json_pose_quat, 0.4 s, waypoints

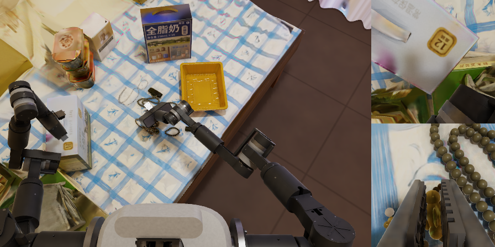R 648 142 37, 50 44 -74, 66 -75 0, 9. L 419 425 324, 0 1 -100, -70 -71 0, 80. Camera -31 -48 1345, 43 1 -90, 1 -100 0
{"right": {"position": [0.648, 0.142, 0.037], "rotation": [0.126, -0.874, -0.330, -0.335], "gripper": 0.009}, "left": {"position": [0.419, 0.425, 0.324], "rotation": [0.003, -0.926, 0.378, 0.001], "gripper": 0.080}}

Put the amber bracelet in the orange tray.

{"right": {"position": [0.699, 0.033, 0.090], "rotation": [0.076, -0.935, -0.214, -0.272], "gripper": 0.000}, "left": {"position": [0.419, 0.427, 0.325], "rotation": [0.003, -0.926, 0.378, 0.000]}}
